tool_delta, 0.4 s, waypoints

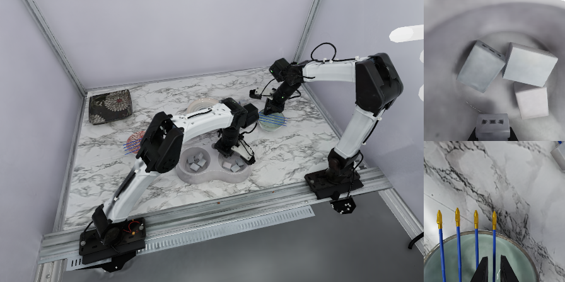R 238 691 681, -33 94 10, 30 0 95, 12. L 64 725 487, -2 100 5, -61 3 -79, 23. Camera 768, 0 80 60, 100 0 0

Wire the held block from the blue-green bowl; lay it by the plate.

R500501504500500501499 L508501459508504502487
